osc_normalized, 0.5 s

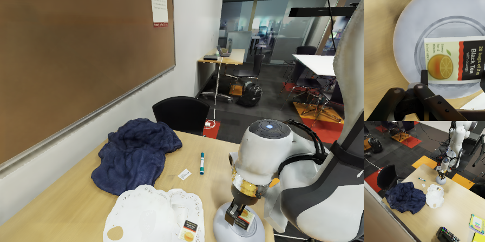R 427 77 85, 0 -1 -100, 43 90 -1, 64. Camera 513 365 604, 27 -79 -55, -95 -32 -1

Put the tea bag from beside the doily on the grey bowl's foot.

[-0.001, 0.003, -0.022, 0.004, 0.002, 0.001, -0.83]
